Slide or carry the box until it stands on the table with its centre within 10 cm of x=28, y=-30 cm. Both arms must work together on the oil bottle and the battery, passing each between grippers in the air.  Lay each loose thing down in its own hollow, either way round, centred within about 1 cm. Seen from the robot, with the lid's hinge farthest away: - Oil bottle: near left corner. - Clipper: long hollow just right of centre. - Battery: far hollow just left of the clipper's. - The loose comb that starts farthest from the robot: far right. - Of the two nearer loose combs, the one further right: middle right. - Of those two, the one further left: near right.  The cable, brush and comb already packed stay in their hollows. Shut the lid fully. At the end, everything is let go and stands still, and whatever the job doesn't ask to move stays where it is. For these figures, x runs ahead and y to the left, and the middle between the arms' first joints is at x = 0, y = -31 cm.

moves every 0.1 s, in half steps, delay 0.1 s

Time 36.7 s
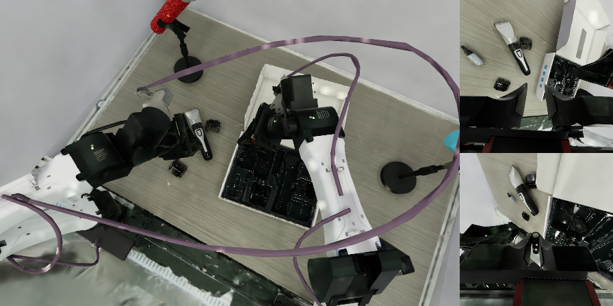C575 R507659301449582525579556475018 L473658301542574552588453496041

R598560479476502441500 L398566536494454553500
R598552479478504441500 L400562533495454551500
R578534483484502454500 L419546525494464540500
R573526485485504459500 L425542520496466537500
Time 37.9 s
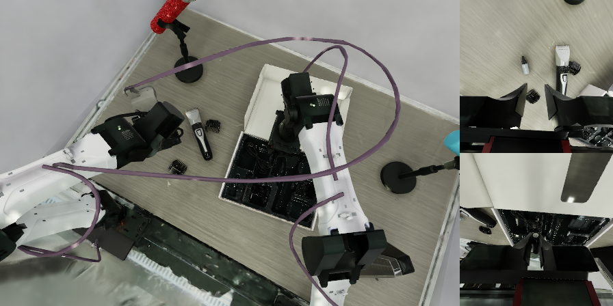C575 R529670298492599512595511470018 L452672311492582557595490529041

R537512490490502480500 L453522502494480523500
R535512491491504482500 L455520501495482521500
R530510492493504485500 L461516497496486518500
R524506492494504487500 L465514496497488516500
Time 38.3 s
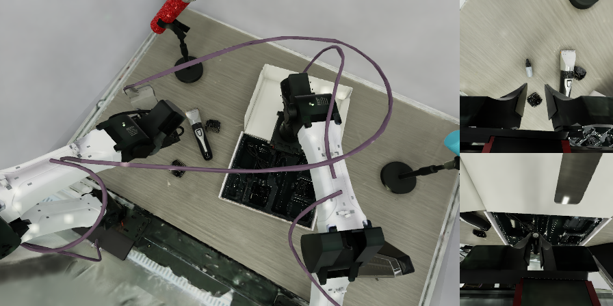C575 R532671298497599511595506470018 L450673312486582556594494533041

R522506493493502489500 L466514494495488513500
R520506492493502489500 L468514493495488513500
R518506491493502491500 L468514493495488513500
R515504493494502492500 L468514493495490513500
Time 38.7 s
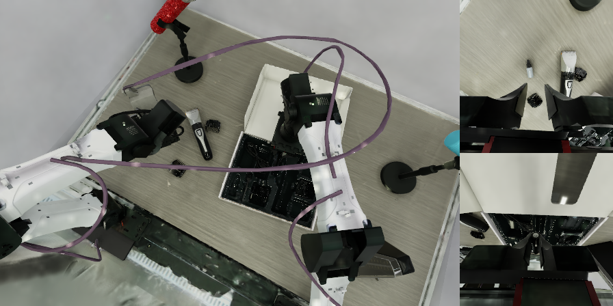C575 R533672298500600510595503470018 L449673313484581556594495534041

R510502495498502495500 L473512493495492513500
R507498498 L479510493497494509500
L487506493496496505500
L495502496
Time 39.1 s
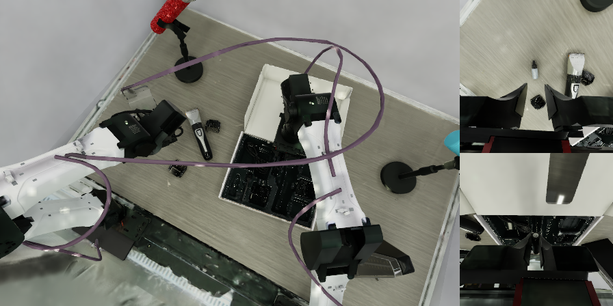C575 R535672297503600508595500469018 L446675312478581554593500537042

L499502497
hold
hold
hold
